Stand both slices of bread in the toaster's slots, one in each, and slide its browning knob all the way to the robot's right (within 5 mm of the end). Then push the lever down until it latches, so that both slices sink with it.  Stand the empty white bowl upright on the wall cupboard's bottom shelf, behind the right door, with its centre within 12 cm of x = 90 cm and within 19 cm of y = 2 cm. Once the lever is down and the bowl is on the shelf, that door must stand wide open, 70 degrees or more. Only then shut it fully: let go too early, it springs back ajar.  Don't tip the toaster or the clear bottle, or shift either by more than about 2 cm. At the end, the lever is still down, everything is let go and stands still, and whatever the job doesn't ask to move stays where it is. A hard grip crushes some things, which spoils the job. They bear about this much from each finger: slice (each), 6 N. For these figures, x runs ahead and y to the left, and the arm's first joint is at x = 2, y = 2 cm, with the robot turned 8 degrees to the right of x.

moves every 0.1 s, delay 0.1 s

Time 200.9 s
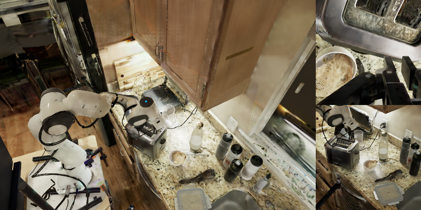C548 R503776446520596521518476595021e391664392

R520503486508484496516
R527506481508482496507
R526505485506484496500
R532506481508481497500
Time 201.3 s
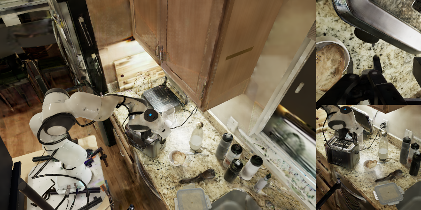C548 R508776440519592535502465593042e393664393

R528505486506484497500
R537510479508480496500
R543516471510475495500
R550524464512471495500
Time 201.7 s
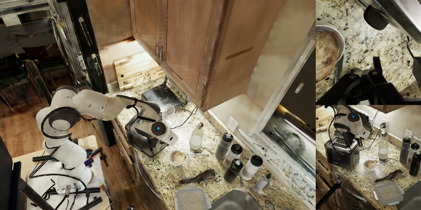C548 R514777435514587548485454587042e400667400

R555532459513470494500
R556542462513469495500
R556550466513468496500
R555555469514468496500
